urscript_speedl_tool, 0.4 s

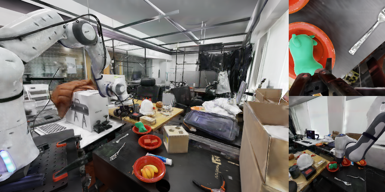R -152 390 913, 13 99 -2, -99 13 -11, 77. Camera 558, 0 20 98, 100 0 0

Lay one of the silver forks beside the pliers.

speedl(in_tool([0.050, 0.088, 0.092, -0.16, 0.02, 0.70]), a=5)
rq_move(174)
